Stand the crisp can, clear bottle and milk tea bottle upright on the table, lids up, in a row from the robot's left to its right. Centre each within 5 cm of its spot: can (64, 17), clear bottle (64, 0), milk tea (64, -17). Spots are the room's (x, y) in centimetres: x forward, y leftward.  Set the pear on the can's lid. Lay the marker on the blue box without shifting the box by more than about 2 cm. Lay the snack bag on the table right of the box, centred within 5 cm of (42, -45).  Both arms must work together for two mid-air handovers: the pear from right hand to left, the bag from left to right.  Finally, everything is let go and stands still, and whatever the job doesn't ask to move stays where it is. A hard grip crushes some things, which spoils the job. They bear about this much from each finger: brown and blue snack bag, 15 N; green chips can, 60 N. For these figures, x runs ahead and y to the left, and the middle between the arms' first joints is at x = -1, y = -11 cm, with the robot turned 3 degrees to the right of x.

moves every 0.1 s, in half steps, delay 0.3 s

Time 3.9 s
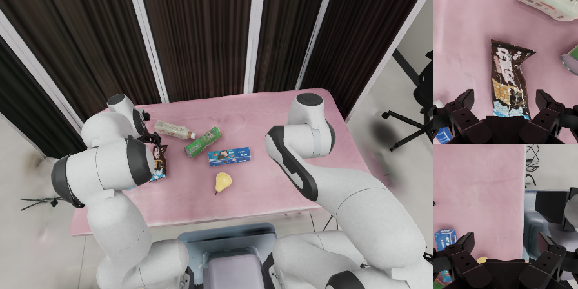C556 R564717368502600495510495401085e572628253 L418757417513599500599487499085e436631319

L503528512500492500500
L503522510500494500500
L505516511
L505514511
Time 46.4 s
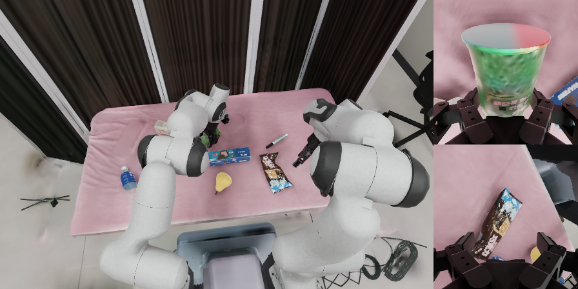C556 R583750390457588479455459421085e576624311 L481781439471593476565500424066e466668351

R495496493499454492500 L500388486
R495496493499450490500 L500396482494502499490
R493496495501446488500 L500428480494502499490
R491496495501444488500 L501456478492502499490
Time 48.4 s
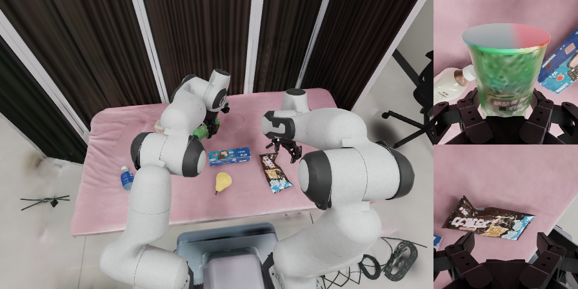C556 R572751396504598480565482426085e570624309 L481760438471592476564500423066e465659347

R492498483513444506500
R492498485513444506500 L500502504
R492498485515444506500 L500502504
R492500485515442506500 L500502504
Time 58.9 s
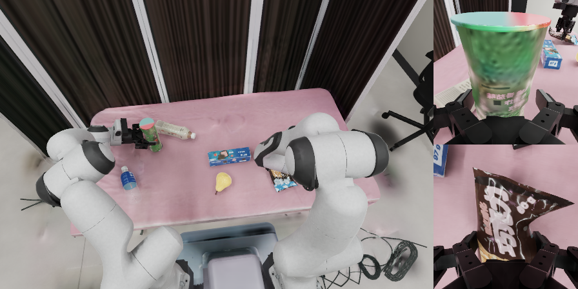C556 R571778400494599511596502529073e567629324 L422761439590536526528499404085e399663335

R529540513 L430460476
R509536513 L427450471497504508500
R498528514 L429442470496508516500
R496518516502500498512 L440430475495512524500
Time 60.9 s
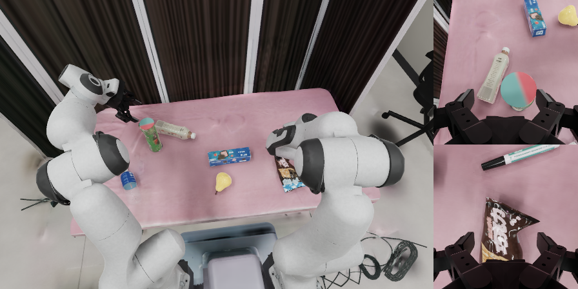C556 R580765407495599513596501528085e571626317 L414723444555583509498513401085e419642328

R497466530490552501460 L558508535498504534500
R498478538490554501463 L557518533498504534500
R501488542488556501473 L555526532500504534500
R503496547488556499483 L551540530500504536500
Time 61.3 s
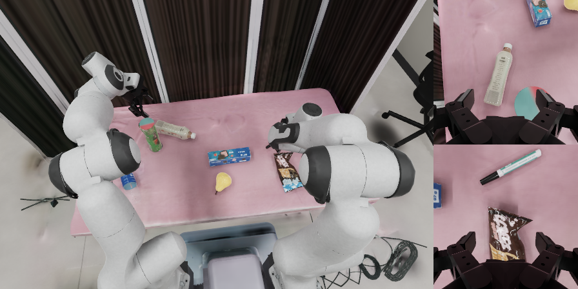C556 R578757411496599512600503508072e571625313 L425724450540592507489512401085e425642331

R504502549488556499493 L547552530500504534500
R504504551488556499500 L540568523500504534500
R504504551486556498500 L532578518500504534500
R504504553486556498500 L525584511500504534500
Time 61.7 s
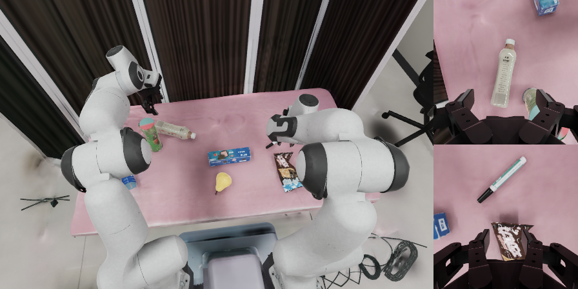C556 R577755418497599511599505484045e570626316 L433726454525597506482511402085e431642333

R506502553488556497500 L519586506500504534500
R506502553488556497500 L516584504500504534500
R506500549488552497500 L514578502500504532500
R506500537490540497500 L508560501501502524500
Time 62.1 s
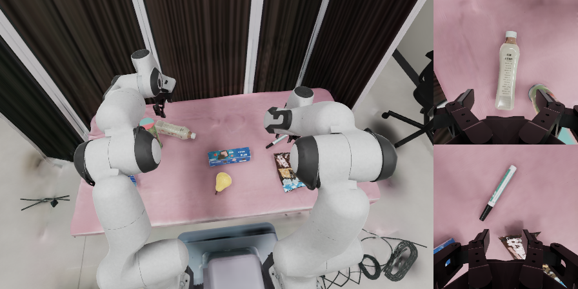C556 R576756427498600507589505455045e568629324 L440738457507600505473507404085e437645338

R507498531490536497500 L504550500501500522500
R507498527492534499500 L498542500502498520500
R507496523492532499500 L496538500502498518500
R506494521492530499500 L498536498502498516500
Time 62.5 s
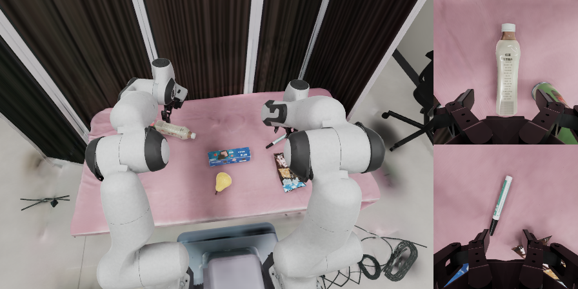C556 R575757434499600505578503437045e567633330 L444748458493600505467503406085e441648341

R507494511492522499500 L498526498503496512500
R505494509492520499500 L496522498503494508500
R505494509494520499500 L494516497501494508500
R505492511494522499500 L494516497501494508500
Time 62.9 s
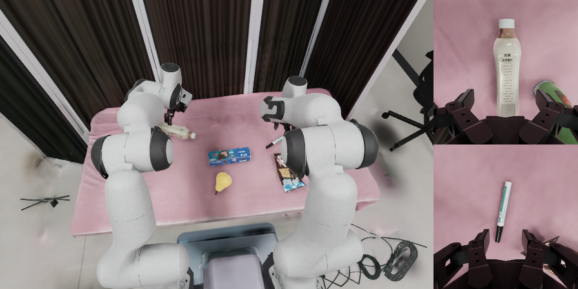C556 R575757438500600503569502428045e566635334 L444753458486599506464501407085e443649342

R505492513494524499500 L494516497501494508500
R505492513492524499500 L496518498503494508500
R507492507494518499500 L496516500503494506500
R508492503494512499500 L494512497502494504500
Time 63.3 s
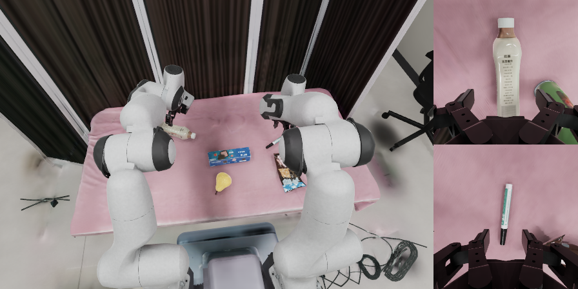C556 R575757440500600502563502423045e566637336 L445754458484598506463500407085e444650343

R508492497494510499500 L494510497502492504500
R507490493494508499500 L492508497502492504500
R507490493494506499500 L492506497502492502500
R507490491496506498500 L492506497502492502500
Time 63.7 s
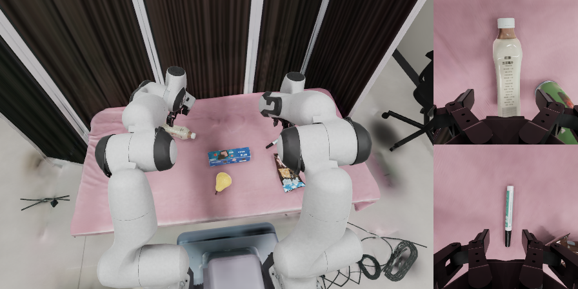C556 R575758442499600502559502420045e565638337 L445756458482598507463500407085e445650343

R507490493 L494506497502494502500
R505494494 L496504498
R501494494
R500496496
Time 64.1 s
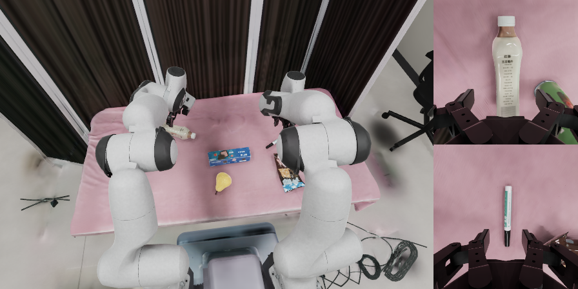C556 R575757442500600500557500418045e565638338 L444756458481598507465500406085e445650343

R500496496
R502496496
R502496496
R502496496
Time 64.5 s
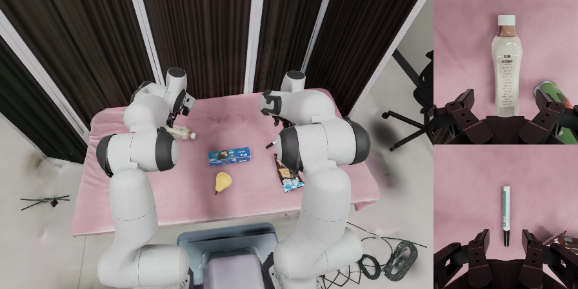C556 R575757442500600500556500417045e565638338 L444757458481598507466500406085e446650343

R500498496
R500498496
R500500496
R500502496
R500502496
R500502496
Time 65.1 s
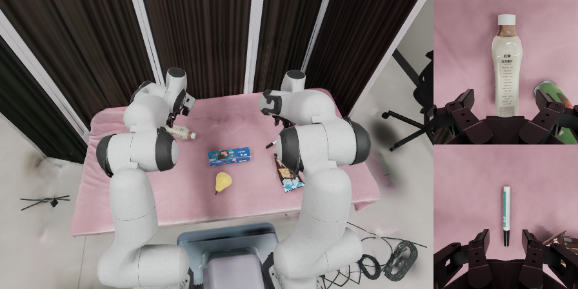C556 R576756442500600500557500418045e565638337 L444757458481598507466500406085e446650343

R500528500 L496524502
R500554504 L491550505
R501582508 L485578506500498500500
R500604516 L483600510
R500606520 L483600512
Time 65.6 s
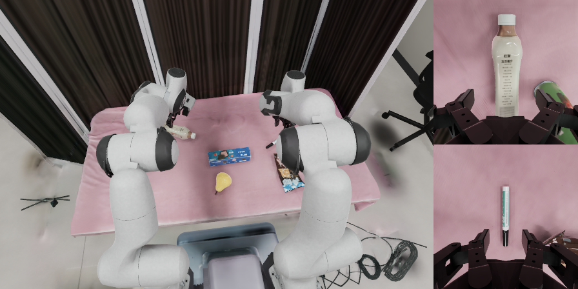C556 R576757441501600499557499418045e564638338 L444757458480598507466500406085e446651343

R497608522 L484598514
R497604522 L484592516
R497590522504500504500 L486576519
R499576524504500504500 L488564521
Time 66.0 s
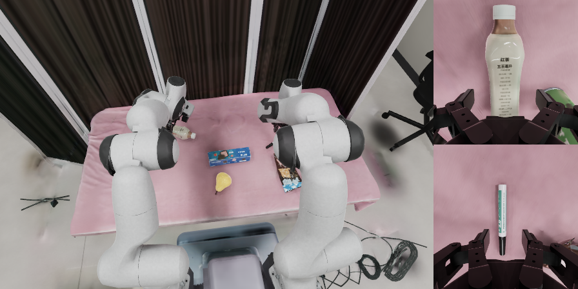C556 R576770440502600498557497418045e564643343 L441771457480598506466499406085e445656347

R499552526506500505460 L489542523502498500460
R499532530505498507460 L493524523502498500460
R499520530505498507460 L496510522502498500460
R499512530505498507468 L498504520502498500460
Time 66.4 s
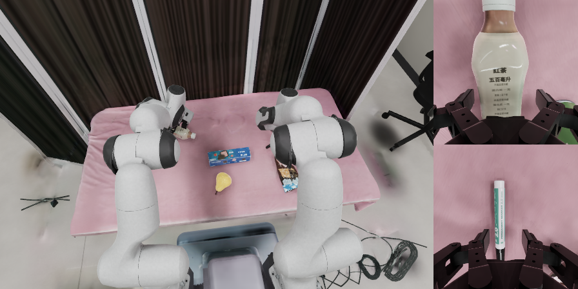C556 R576781439503600497556496417042e563647347 L440781457480598506466499406081e445661350

R499512528506498505478 L496504516500498500460
R497514526506498505485 L497508512498496500460
R498494520504498504485 L497508512498498500460
R498474514502498502485 L497508510498498500460
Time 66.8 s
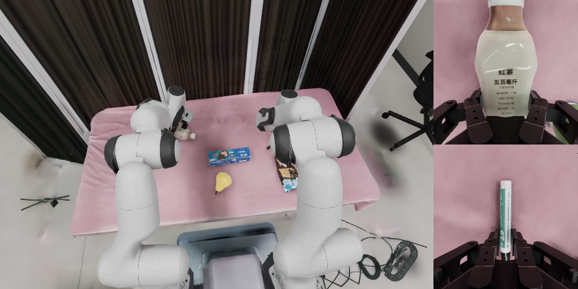C556 R576782440502600498556497417015e564648348 L440782458480598507466500406053e445662351

R500436504 L497484506
R498400496 L498462500
R499398488 L498436498
R502408482 L500416496
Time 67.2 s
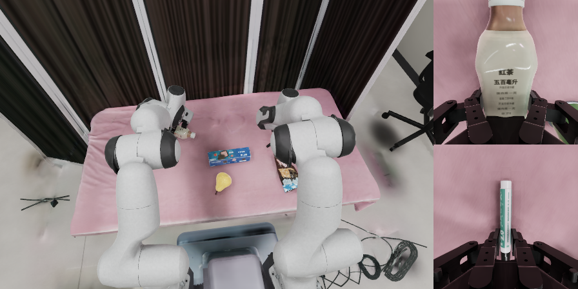C556 R576781443501600500556500417015e564648348 L439782460480598507467500406053e445663352

R507432477 L503404494
R507456475 L505400489
R507472473494500495490 L506406483
R507482473494500495490 L506418481
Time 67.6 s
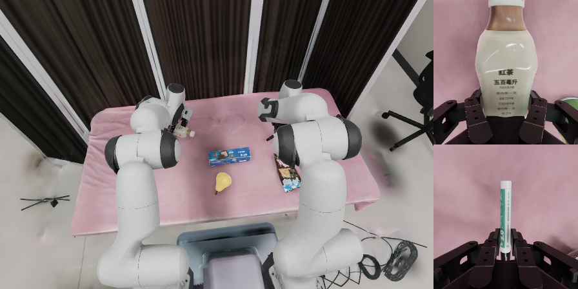C556 R575769445499600501557502418015e565644345 L438779461479598507468500405053e445662351

R507486473494500495490 L506428479
R507486473496500496490 L509438477
R507486475 L509442477496502496490
R507486475 L509442475496504496490
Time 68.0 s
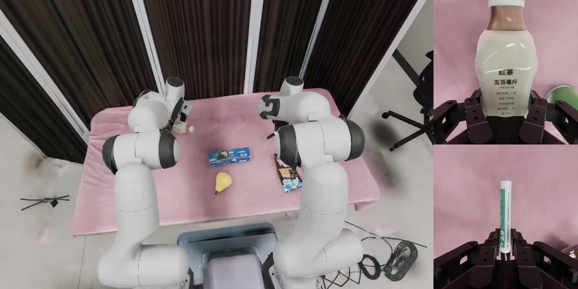C556 R575766445498600501557502418015e565642343 L438771462479597507468500405053e445659349

R505486476 L509442475496504496490
R500490480 L509442475496504496490
R497494488 L509446475496504496490
R497498494 L509452475496504496490
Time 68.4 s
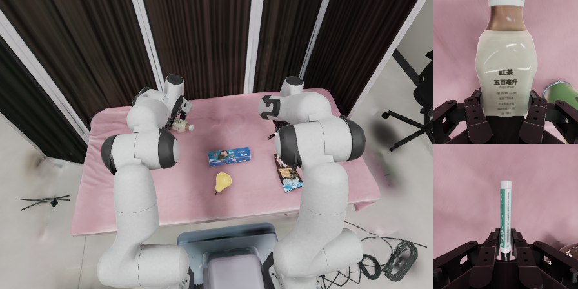C556 R576765443500600500558500418015e565642342 L438768462478597507469500405053e445658349

L509458475496504496490
R502504502 L509460475497504494490
R502504504 L509462475497504494490
R503502506 L509462475497504494490
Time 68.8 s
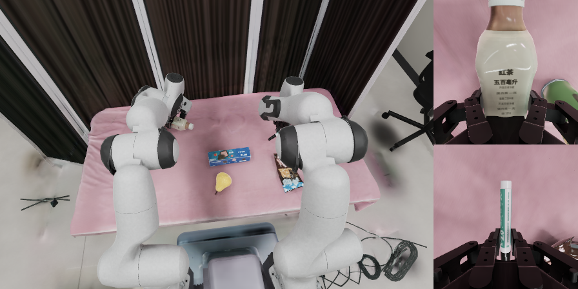C556 R575764441500600500557500418015e565640340 L438766462478597507469500405053e445657348

R501502506 L507462477498504496490
R501502506 L504466482
R501502506 L503474488
R501502506 L501486494
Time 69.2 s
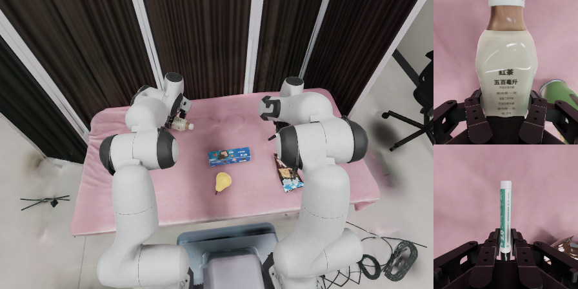C556 R576764441500600500557499418015e565640340 L439764460480598506468499405053e445655347

R501502506
R501502506 L500506504
R501502506 L499508508
R501502506 L501508510
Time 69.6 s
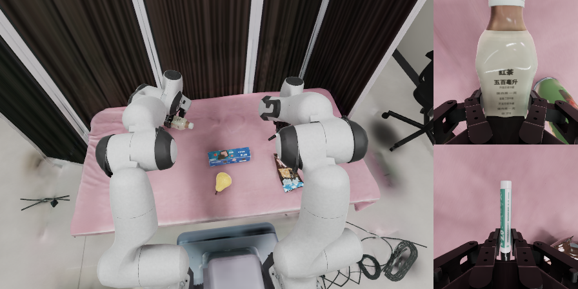C556 R576764441500600500557499418015e565640340 L439760458480598506467500406053e444652344

R501502506 L501506510
R501502506 L501506512
R501502506 L501506512
R500504504 L501506512
R500502502 L501504512
L501502512
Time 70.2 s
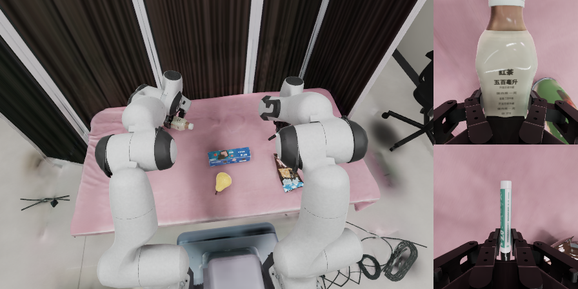C556 R576764441500600500557500418015e565640340 L439760457480598506467499406053e444652344

L501502510
L501500508
L501500506
hold
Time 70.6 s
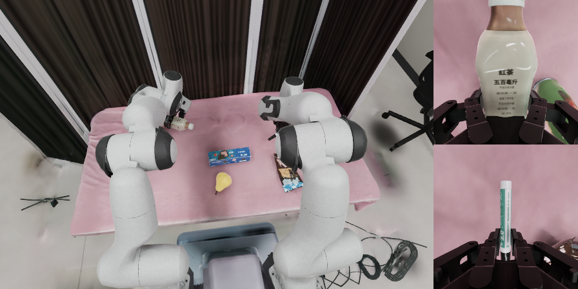C556 R576764441500600500557499418015e565641341 L439761458480598506467499406053e444652345

hold
hold
hold
hold
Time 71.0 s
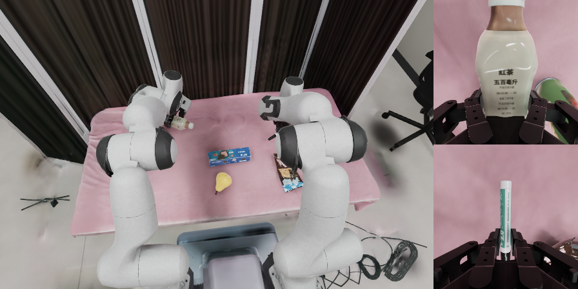C556 R576764442500600500557500418015e565641341 L439761459481598507467500406053e444653345

L517488494499494488490
L535478492501488474490
L551466490502484462490
L558454487503484456490
L561448481503484452490
L563446477503482452490
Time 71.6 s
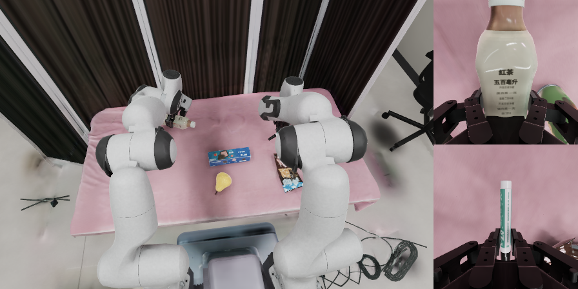C556 R576764442500600500557500418015e565641341 L444760459490599506472504404053e443652345

L566452471503482452490
L568458466503482452490
L573466462503484452490
L573470458503484452490
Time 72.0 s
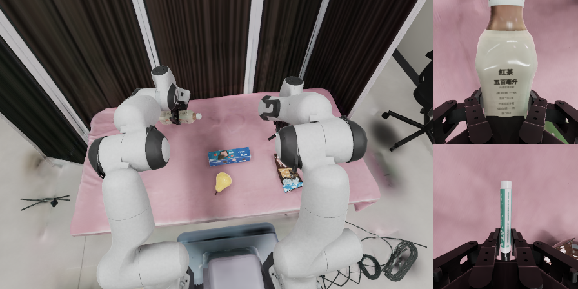C556 R576764442500600500557500418015e565641341 L454754460515598509484511402053e439651343

L575476458503482454490
L575480458503482454490
L575482458503482454490
L577484459503482454490
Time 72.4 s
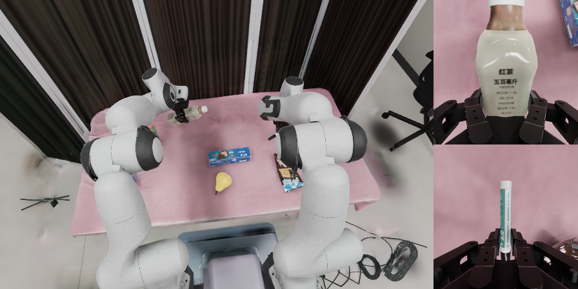C556 R576764442500600500557500418015e565641341 L464750459536592513496516401053e435649341

L575484458503482454490
L575486460503482454490
L577486462503482454490
L579490465503482454490
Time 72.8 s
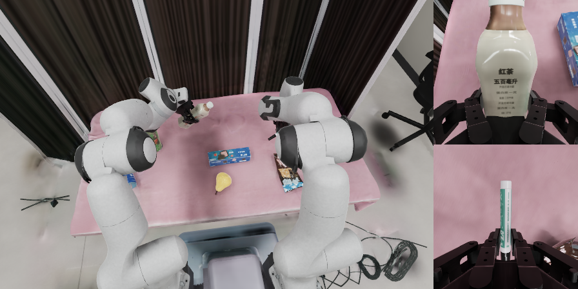C556 R576764442500600500557500418015e565641341 L475748458557580520510517402053e432647339

L580492467503482454490
L582496471503482454490
L582498473503482452490
L581500475504482450490
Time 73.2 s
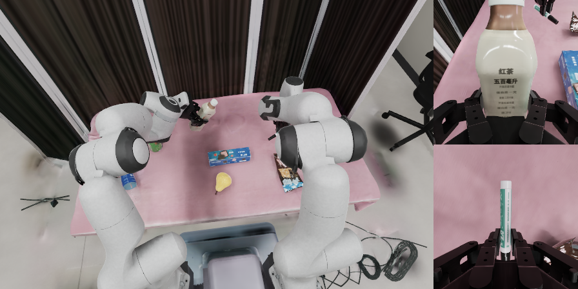C556 R576764442500600500557500418015e565641341 L486746455572563528524515404053e428647338

L579510477504482450490
L577518479504482450490
L567536481503486456490
L556546484504490462490
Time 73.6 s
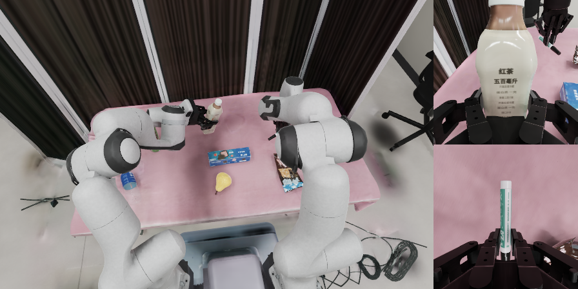C556 R576764442500600500557500418015e565641341 L499745452582542539539508408053e421652340

L542542489503492470490
L531534495504496478490
L522520503504498484490
L520510504505500489490
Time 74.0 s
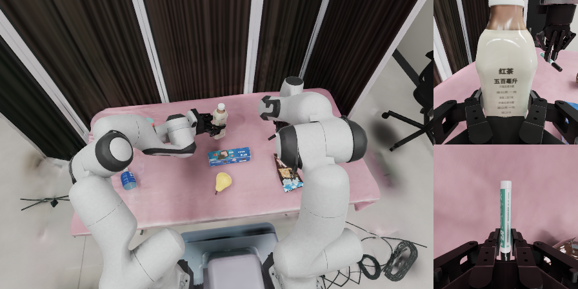C556 R576764442500600500557500418015e565641341 L506753449585527545546501411053e415661344

L518502502505500491490
L518502500503500492490
L519504496503502492490
L519506494503502492490
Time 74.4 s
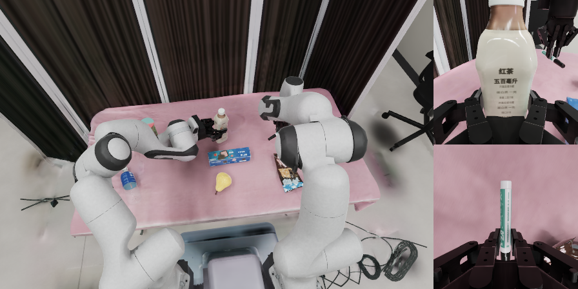C556 R576764442500600500557500418015e565640341 L506759450585524546548500412053e413668346

L519510494503502494490
L521508494503502494490
L521508492503504494490
L521508492503504494490
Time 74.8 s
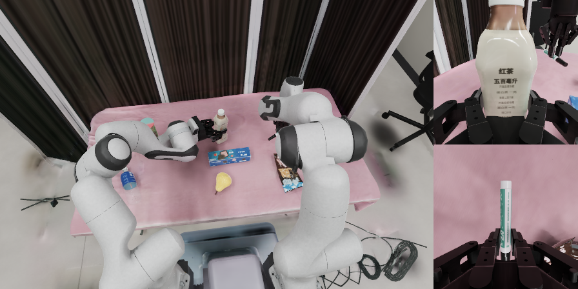C556 R576764441500600500557500418015e565640341 L506760450585523547548500412053e412670347

L521508490503504494490
L521508490502504496490
L521508490502504496490
L519508490
L517508490
L513508491
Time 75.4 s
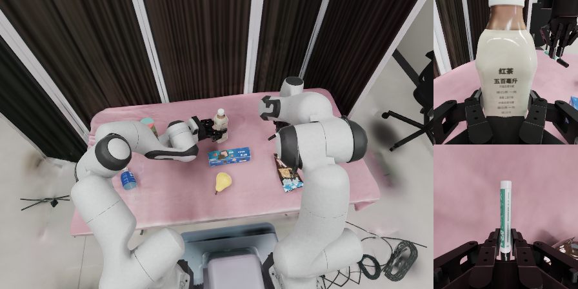C556 R576764441500600500557500418015e565640340 L506760451585522547548500412053e412670347

L507508493
L503508494
L501508494
L498508496
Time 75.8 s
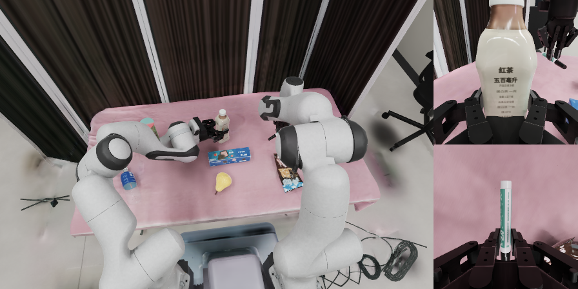C556 R576764441500600500557500418015e565640340 L509760450586520546547501412053e412671348

L498508496
L498508496
L498508496
L498508496
L498508496
L498508496
L498508496
R490494497500502500490 L499508494498500502532
R481486494500504500490 L499508494498500502532
R461472486500510500490 L499508494498500502532
R444460477498514500490 L496500498500500500524
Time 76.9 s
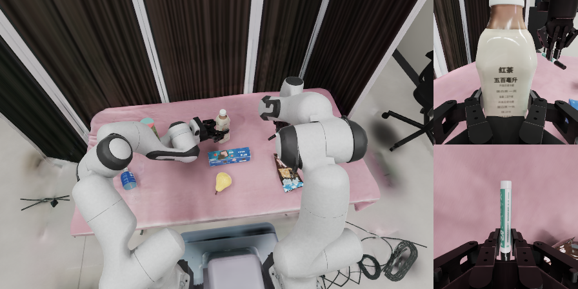C556 R576764441500600500557500418015e565640340 L509760450586520546547500412053e412671348

R427452468498518500490 L492490503500498500515
R418450460496520500490 L489484507502498500506
R415458454496520500490 L464478494
R415466450496522498490 L442474479
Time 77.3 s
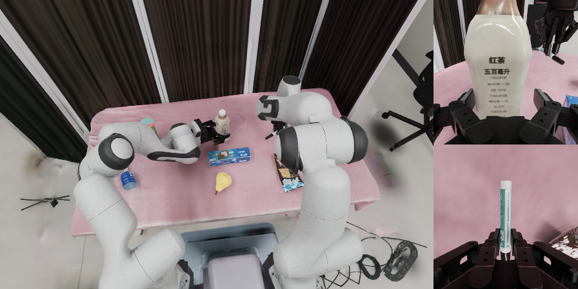C556 R571761441500600501554501416015e564639338 L510763449587521545546499411082e413672349

R419480450496520498490 L422470463494496501500
R423488453496520498490 L414468446488494503500
R442494461496516500490 L428468443486496502500
R442498465496518498490 L431466438473492503500
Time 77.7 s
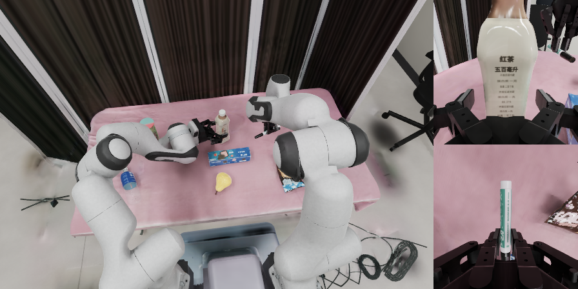C556 R555755436499600501545501411015e561634332 L504762449585521548549499413085e410670346

R440500465496518498490 L433468434463488504500
R451498472498516498490 L450472442468490502500
R443498471498516498490 L443476439463488506500
R437498471500516498490 L435480436457484509500
